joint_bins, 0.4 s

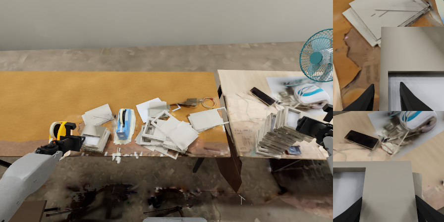R joints 19 -43 -10 106 -67 -32 -36, 516 -552 260, 70 -33 -64, -44 -90 -1, 60. L joints -5 56 -22 -77 52 17 7, 528 524 73, 66 -11 -74, -16 -99 0, 32. Torso joints -37. Base. Head 0 56. Camera 159 61 887, 56 0 -83, 0 -100 0

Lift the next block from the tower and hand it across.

128 128 128 128 128 129 130 56 127 128 129 127 128 128 127 102 128 128 128 128 128 128
